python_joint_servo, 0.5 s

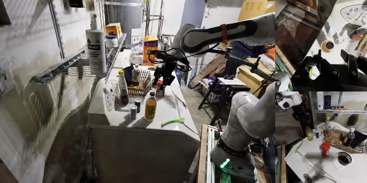R joints 8 -32 -20 -145 14 126 112, 441 -29 230, 25 33 -91, 79 -62 -1, 61. Camera 267 662 621, 33 -78 -53, -90 -42 6
arm.servo_j([0.147, -0.552, -0.350, -2.524, 0.242, 2.196, 1.952])
arm.gripper.move(0.061)

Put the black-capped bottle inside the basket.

arm.servo_j([0.211, -0.449, -0.365, -2.579, 0.303, 2.363, 1.919])
